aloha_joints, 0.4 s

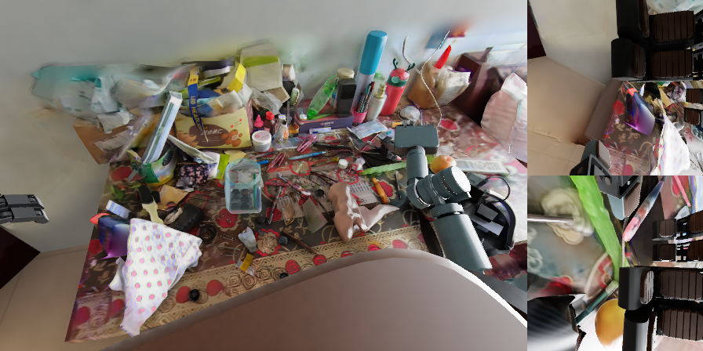R joints 105 -67 -76 -83 -45 26 43, 469 -652 40, -2 -18 -98, -46 88 -15, 34, tips -73 -75 107, -77 -117 114, -55 -131 113, -14 -81 61, 5 -92 53. L joints -114 -71 -135 86 -95 -118 -95, 413 361 213, 25 9 -96, 64 -76 10, 114, tips -78 57 117, -103 183 107, -79 197 103, -12 82 61, 8 92 53. Torso joints 79. Base. Head -22 49. Camera 58 -22 627, 61 -23 -76, -35 -94 0
[-1.989, -1.242, -2.360, 1.505, -1.652, -2.055, -1.662, 0.77, -0.078, 0.057, 0.117, -0.103, 0.183, 0.107, -0.079, 0.197, 0.103, -0.012, 0.082, 0.061, 0.008, 0.092, 0.053, 1.827, -1.178, -1.318, -1.455, -0.792, 0.456, 0.744, 0.24, -0.073, -0.075, 0.107, -0.077, -0.117, 0.114, -0.055, -0.131, 0.113, -0.014, -0.081, 0.061, 0.005, -0.092, 0.053, 0.079, 0.000, 0.000, 0.000, -0.383, 0.855]

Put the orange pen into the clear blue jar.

[-1.989, -1.242, -2.360, 1.505, -1.652, -2.055, -1.662, 0.79, -0.078, 0.058, 0.117, -0.103, 0.183, 0.107, -0.079, 0.197, 0.103, -0.012, 0.082, 0.061, 0.008, 0.092, 0.053, 1.827, -1.143, -1.333, -1.509, -0.687, 0.513, 0.662, 0.50, -0.075, -0.065, 0.114, -0.090, -0.145, 0.119, -0.068, -0.160, 0.116, -0.014, -0.082, 0.062, 0.005, -0.092, 0.053, 0.079, 0.000, 0.000, 0.000, -0.381, 0.854]
